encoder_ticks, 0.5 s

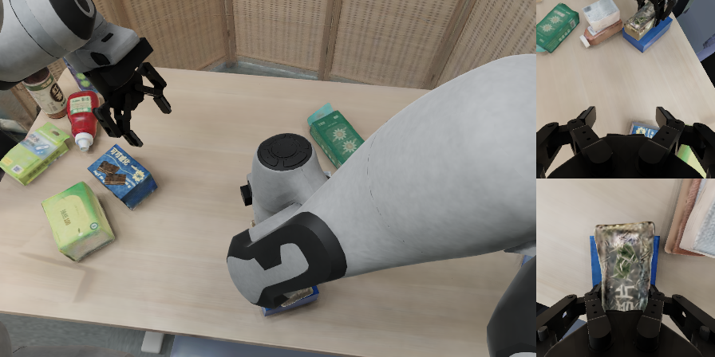R joints 38 3 3 -156 1 158 -31, 301 13 72, -2 -1 -100, 45 -89 0, 54. L joints 8 4 5 -127 -23 115 91, 477 278 210, -14 -40 -90, -94 34 0, 85. Camera -3 -4 812, 54 7 -84, 12 -99 0
2482,2084,2084,277,2056,3844,1693,54,2140,2089,2101,601,1781,3352,3080,85

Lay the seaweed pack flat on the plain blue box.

2487,2104,2081,274,2036,3880,1727,85,2140,2088,2101,600,1781,3352,3080,85
